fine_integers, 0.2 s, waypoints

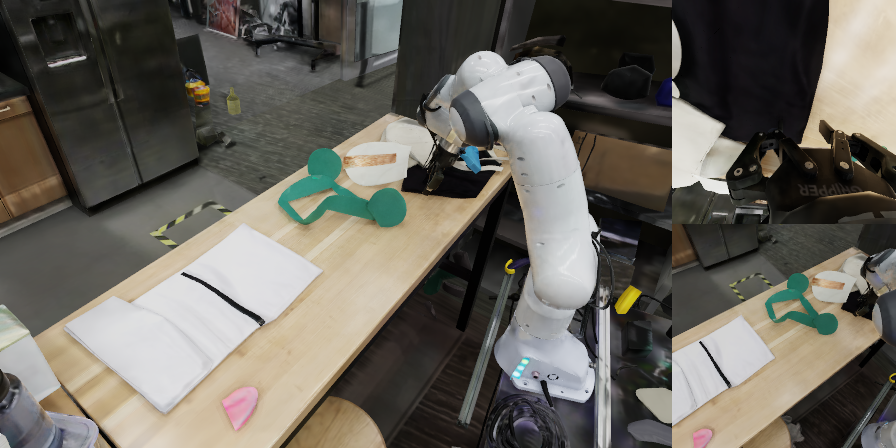R 393 -435 21, 31 10 -95, -28 96 1, 65. Camera 132 776 838, 34 -70 -63, -90 -44 1
39252,-43521,2077,-3956,27865,810,6528

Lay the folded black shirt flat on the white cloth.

39251,-43524,2096,-3967,27892,815,6474
